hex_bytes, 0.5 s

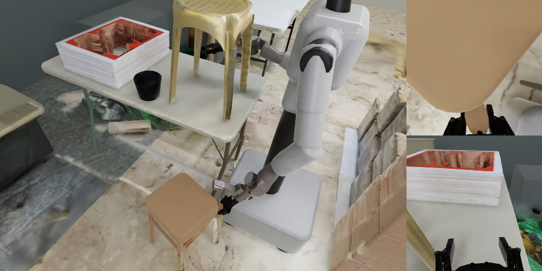R 43 615 1316, -92 27 30, 31 0 95, 70. L 136 1107 612, -52 85 -1, 7 6 100, 30. Camera 1483, 3 70 71, 100 -5 0

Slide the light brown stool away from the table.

8008008008008008000007EC78086C76E7FE7FBFFF
